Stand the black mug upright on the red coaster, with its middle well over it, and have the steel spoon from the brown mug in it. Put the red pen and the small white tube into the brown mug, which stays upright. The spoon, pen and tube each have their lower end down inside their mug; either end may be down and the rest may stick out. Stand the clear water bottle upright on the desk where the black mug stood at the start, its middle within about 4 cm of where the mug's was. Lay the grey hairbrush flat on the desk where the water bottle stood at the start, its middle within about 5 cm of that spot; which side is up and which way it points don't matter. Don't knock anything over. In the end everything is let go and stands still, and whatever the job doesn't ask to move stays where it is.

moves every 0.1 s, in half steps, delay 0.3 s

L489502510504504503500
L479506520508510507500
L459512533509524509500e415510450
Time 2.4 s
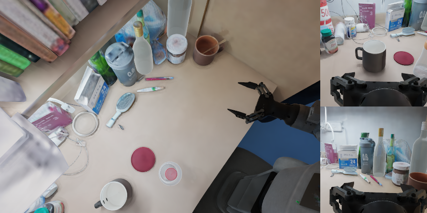C573 R554668310411522541542500591103e692619233 L479672202453560565581499559104e604637127

L444518543506536508500e366512431
L436520538495548503500
L439520534488554499500
L438512524482554500500
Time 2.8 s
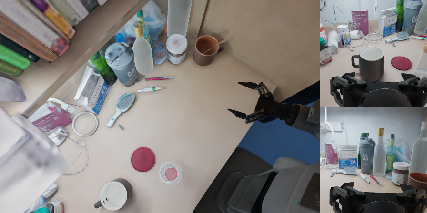C573 R554668310411522541542500591103e692619233 L474672208459554574588501548104e591639121

L445514520477552499500
L449510515473550496500
L452510512471550497500
L455508508474542498500
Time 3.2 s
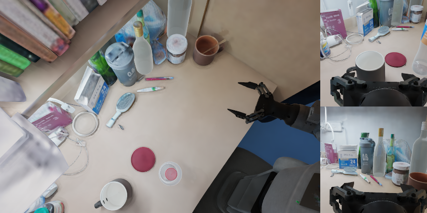C573 R554668310411522541542500591103e692619233 L464674216489561579599504510104e553635110

L460506505476536497500e368424533
L472504503483526498500e410448532
L474500498488516499500
L488502499495506498500
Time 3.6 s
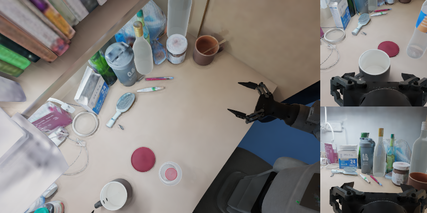C573 R554668310411522541542500591103e692619233 L457676219516574565597501475104e518621111

L492500502
hold
Le496492497
Le496492497
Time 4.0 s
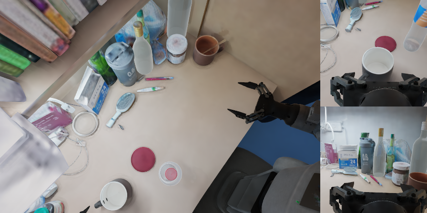C573 R554668310411522541542500591103e692619233 L454676220523578558594498465104e507616116

hold
hold
hold
L504512507
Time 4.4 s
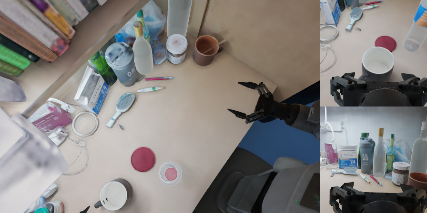C573 R554668310411522541542500591103e692619233 L454677220523578558594498466104e507616116

L508524516
L516544530
L519554540e492516515
L520552542e491514516
L516546535
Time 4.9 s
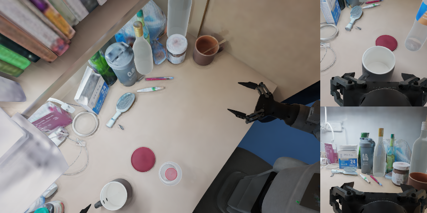C573 R554668310411522541542500591103e692619233 L454680222523578558594498466104e507617117

L510534527
L509524518
L502510508
L502504504
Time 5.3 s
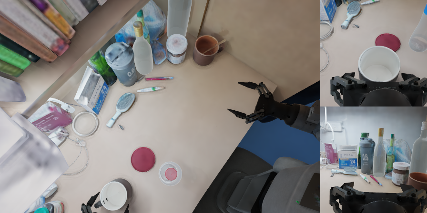C573 R554668310411522541542500591103e692619233 L457690229523578558594498466104e506621120

hold
hold
hold
L501502502500500500475
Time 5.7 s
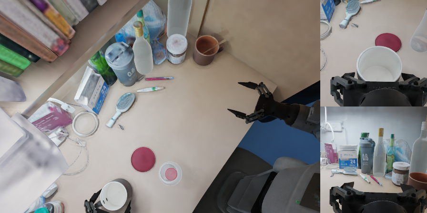C573 R554668310411522541542500591103e692619233 L458692230523578558594498466104e506623121

L500502500500500500475
L500500500500500500481
L500500500498500501487
L500484500498500501487
L500468500500502500487e491474491
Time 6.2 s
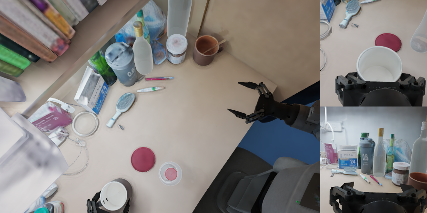C573 R554668310411522541542500591103e692619233 L458692231523578558594498466093e506623121

L507444512e486470494
L512430527501506502490
L538444559503516501490
L551462584504520503490
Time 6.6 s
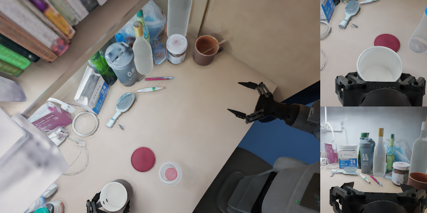C573 R554668310411522541542500591103e692619233 L458689230523579557594497466093e505621122

L571488600503526501490
L576500600503530501490e464530569
L566512587502526499490e466520561
L552520568503520501490
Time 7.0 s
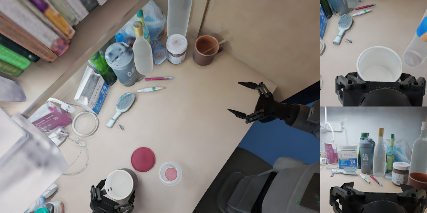C573 R554668310411522541542500591103e692619233 L466681242529579554590497456093e500623127

L527528538503510501490
L514534518500506500490
L500530504e493494504
L503520505e491488500
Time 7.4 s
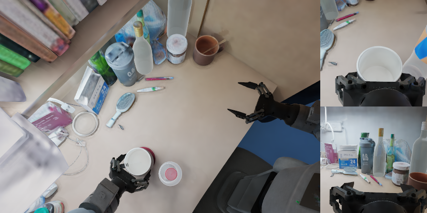C573 R554668310411522541542500591103e692619233 L479685257537578550582498442093e495628138

L496504502
L496500500
L496498500
L496498500
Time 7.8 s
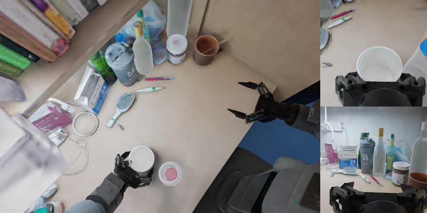C573 R554668310411522541542500591103e692619233 L480691259538579548580498441093e494628140

L496498500
L496498500
L496500500
L496500500
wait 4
L500500500500500500514
L500498500500500500512
L500498500500500500510
L504500500
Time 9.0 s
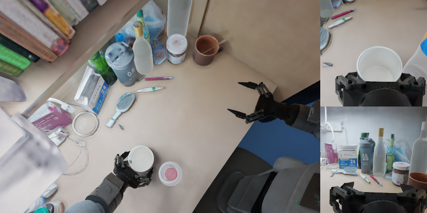C573 R554668310411522541542500591103e692619233 L480691259538579549581498441093e494628140

L499486489e492478489
L492472481e490468481
L482448466507498496493
L487432457513496491493
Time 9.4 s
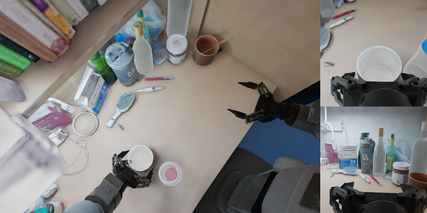C573 R554668310411522541542500591103e692619233 L479690259538579549581498441103e494627139

L498426445528494481495
L520426444540494470500
L543450436543494466500
L557462441546494467500
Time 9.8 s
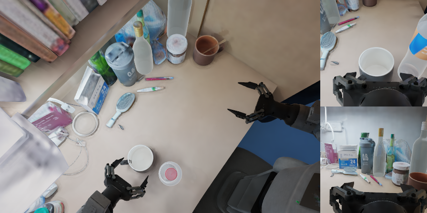C573 R554668310411522541542500591103e692619233 L476678252541572556582499443098e495620131

L570482445541498471500
L570492452536500474500
L555496467526502482500
L538500478518502486500
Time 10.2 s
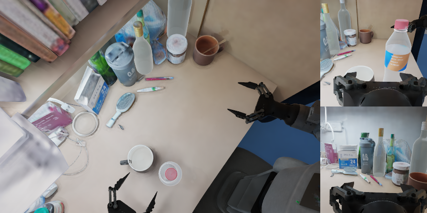C573 R554668310411522541542500591103e692619233 L485665241551539576583499445097e505613117

L516498492508500494500
L505502497e497494499
hold
L504498500
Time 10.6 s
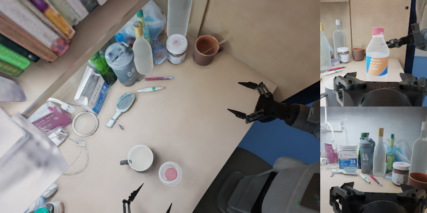C573 R554668310411522541542500591103e692619233 L494664234556519581583499444097e509612113

L505498502
L505500502
hold
hold
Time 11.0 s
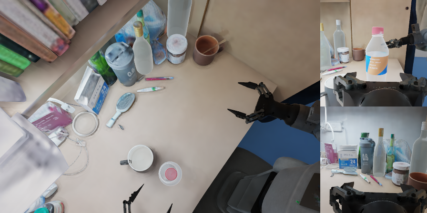C573 R554668310411522541542500591103e692619233 L494664234555519581583499444097e509611112

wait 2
L506502511
L512506523
L525510539
L531510549
L532508548
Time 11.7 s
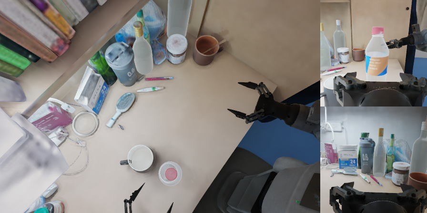C573 R554668310411522541542500591103e692619233 L495664235555518581583499444097e509612113

L527506542
L520504530
L516502521
L507502510
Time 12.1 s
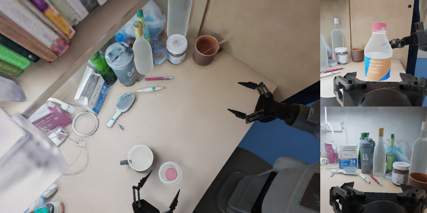C573 R554668310411522541542500591103e692619233 L501666244555518581583499444097e509617115

L502500504
hold
hold
L500502500500500500460
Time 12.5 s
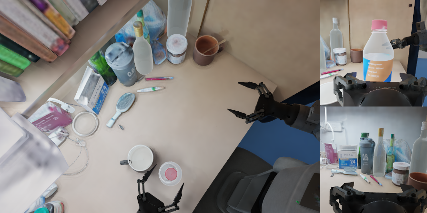C573 R554668310411522541542500591103e692619233 L503667248555518581583499444097e509619116

L500502500500500500460
L500502500500500500460
L499502498500500500479
L497502499500500500487
